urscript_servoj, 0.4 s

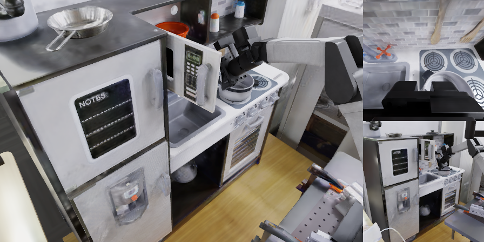R joints -15 134 112 -24 -8 -7, 576 -139 48, 70 -5 -71, -8 -100 -1, 4. Camera 100 525 596, 54 -52 -66, -69 -73 0
servoj([-0.2671, 2.3442, 1.9596, -0.4130, -0.1395, -0.1308])
rq_move(241)

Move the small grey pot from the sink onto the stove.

servoj([-0.2664, 2.3417, 1.9588, -0.4133, -0.1395, -0.1305])
rq_move(144)
